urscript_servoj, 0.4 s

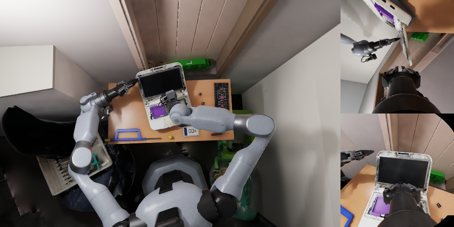R joints -137 -45 92 109 134 -12 47, 589 -136 101, 64 8 -77, 12 -99 0, 0. L joints 161 68 -83 -38 41 -1 -81, 661 -12 204, 14 -97 19, 81 0 -59, 13. Camera 284 -81 1363, 13 -4 -99, -31 -95 0
servoj([-2.3835, -0.7904, 1.6129, 1.9027, 2.3330, -0.2140, 0.8274]) # right
rq_move(255) # right
servoj([2.8058, 1.1837, -1.4566, -0.6619, 0.7112, -0.0091, -1.4077]) # left
rq_move(218) # left

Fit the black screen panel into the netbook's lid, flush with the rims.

servoj([2.6171, 0.8909, -1.4117, -1.2942, 0.6018, -0.0537, -1.0527]) # left
rq_move(220) # left
